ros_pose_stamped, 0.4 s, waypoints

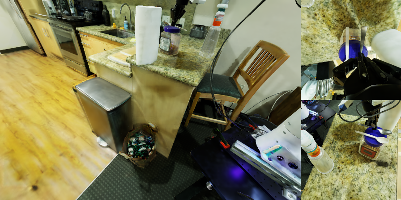R 779 72 198, 27 11 -96, -29 96 3, 5. Camera 33 632 319, 66 -38 -65, -46 -89 6
pose: {position: {x: 0.7787, y: 0.0717, z: 0.1976}, orientation: {x: -0.143, y: 0.979, z: 0.035, w: 0.144}}
gripper: {position: 0.0054}

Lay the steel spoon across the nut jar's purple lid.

pose: {position: {x: 0.7827, y: 0.0730, z: 0.1887}, orientation: {x: -0.132, y: 0.980, z: 0.021, w: 0.149}}
gripper: {position: 0.0001}
